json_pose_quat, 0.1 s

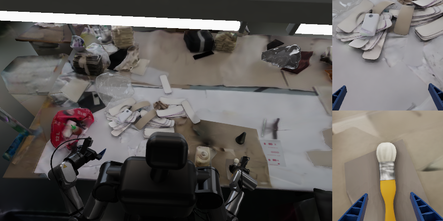R 228 -529 49, 50 -19 -85, -36 -93 0, 55. L 248 416 259, 77 -30 -57, -37 -93 -1, 101. Camera -192 -34 1362, 56 2 -83, 6 -100 1
{"right": {"position": [0.228, -0.529, 0.049], "rotation": [0.050, 0.945, -0.176, 0.272], "gripper": 0.055}, "left": {"position": [0.248, 0.416, 0.259], "rotation": [0.081, 0.869, -0.170, 0.457], "gripper": 0.101}}

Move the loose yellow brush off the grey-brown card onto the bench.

{"right": {"position": [0.245, -0.535, 0.021], "rotation": [0.047, 0.946, -0.169, 0.272], "gripper": 0.054}}
